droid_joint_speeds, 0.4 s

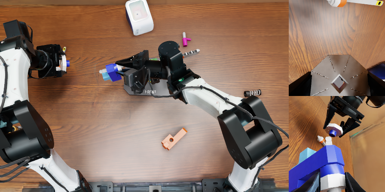R joints 30 113 66 25 -45 -70, 388 115 172, 23 94 -24, 61 6 79, 28. L joints 19 114 94 -58 24 -74, 430 320 120, 31 -32 -90, 95 3 31, 57. Camera 49 44 896, 31 -1 -95, -2 -100 0

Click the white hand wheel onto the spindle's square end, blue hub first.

[0.00, 0.00, 0.00, 0.00, 0.00, 0.00, 1.00, -0.02, -0.19, -0.23, -0.13, 0.36, -0.28, 0.84]
